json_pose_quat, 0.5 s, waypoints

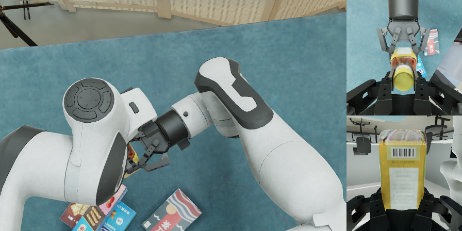R 452 63 299, -43 90 0, -90 -43 0, 48. L 451 63 405, 0 0 -100, -90 -43 0, 29. Camera 241 -27 1341, 27 -3 -96, -12 -99 0
{"right": {"position": [0.452, 0.063, 0.299], "rotation": [0.378, -0.598, 0.375, 0.599], "gripper": 0.048}, "left": {"position": [0.451, 0.063, 0.405], "rotation": [0.001, 0.847, -0.532, 0.001], "gripper": 0.029}}

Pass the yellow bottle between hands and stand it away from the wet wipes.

{"right": {"position": [0.452, 0.063, 0.300], "rotation": [0.379, -0.598, 0.374, 0.599], "gripper": 0.085}, "left": {"position": [0.452, 0.063, 0.406], "rotation": [0.001, 0.847, -0.532, 0.002], "gripper": 0.000}}
